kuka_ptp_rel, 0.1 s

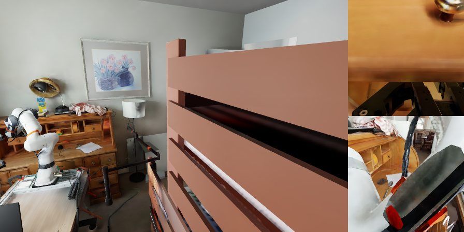R joints 47 43 -12 -84 -26 154 54, 680 482 193, 56 6 -83, -11 99 0, 23. Camera -1668 -699 1016, 92 -27 -28, -28 -96 0

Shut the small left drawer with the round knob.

PTP_REL {A1 1.17, A2 -1.76, A3 -0.96, A4 -1.70, A5 -0.80, A6 0.20, A7 0.80}
GRIP(23.1)
